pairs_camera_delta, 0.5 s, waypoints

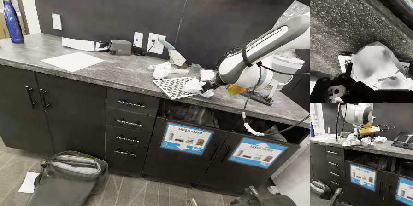R 287 -69 818, -29 40 87, -87 27 -42, 88. Camera 368, 19 -83 -53

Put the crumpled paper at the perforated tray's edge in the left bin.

position x=-3 y=+2 z=+16 rotation rx=+0.9 ry=+0.0 rz=-0.7 grip=-4
